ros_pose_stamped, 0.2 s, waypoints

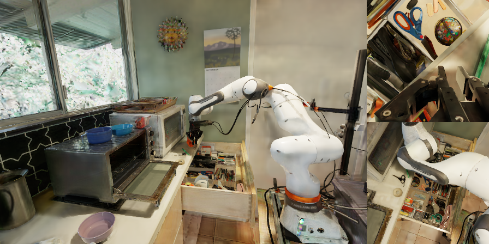R 576 -418 295, 2 4 -100, 64 77 4, 22. Camera 198 756 737, 35 -91 -22, -93 -35 -4
pose: {position: {x: 0.5763, y: -0.4182, z: 0.2949}, orientation: {x: 0.340, y: 0.940, z: 0.022, w: 0.005}}
gripper: {position: 0.0225}

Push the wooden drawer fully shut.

pose: {position: {x: 0.4679, y: -0.4137, z: 0.2890}, orientation: {x: 0.244, y: 0.969, z: 0.014, w: 0.027}}
gripper: {position: 0.0001}
